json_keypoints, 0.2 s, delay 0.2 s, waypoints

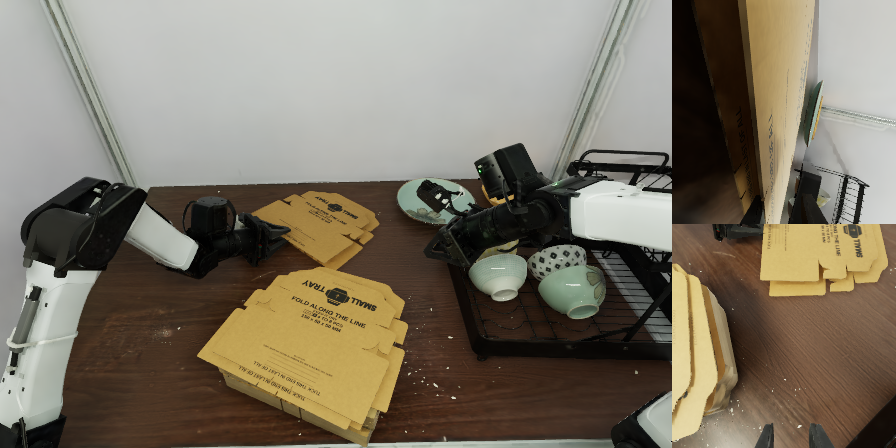R 324 -177 160, 41 55 -73, 75 -65 -8, 23. L 501 115 39, 55 -77 -31, 26 -20 94, 24. Camera -191 -15 654, 76 1 -65, 0 -100 -2
{"right": {"points": [275.7, -243.1, 246.8, 308.3, -162.7, 161.3, 340.4, -190.5, 158.0]}, "left": {"points": [435.5, 207.5, 76.9, 507.1, 110.3, 59.9, 495.6, 118.8, 18.6]}}

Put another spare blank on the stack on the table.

{"right": {"points": [275.8, -242.0, 247.2, 307.9, -161.9, 161.1, 340.4, -189.9, 157.9]}, "left": {"points": [454.1, 190.9, 113.4, 518.5, 100.5, 58.9, 488.5, 125.8, 14.0]}}
